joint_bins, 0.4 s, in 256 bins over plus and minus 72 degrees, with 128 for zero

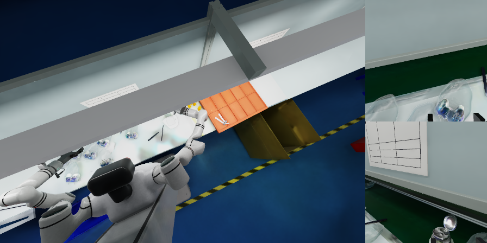R joints 15 101 -47 -48 -91 -85 81, 432 -301 162, 69 65 -32, 69 -73 0, 64. L joints -13 -97 47 127 124 119 -176, 331 334 232, 56 -13 -82, -23 -97 -1, 64. Camera 49 -291 1020, 23 -10 -97, -39 -92 0

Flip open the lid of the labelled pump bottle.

141 135 124 133 123 141 129 255 128 128 128 128 128 128 128 255
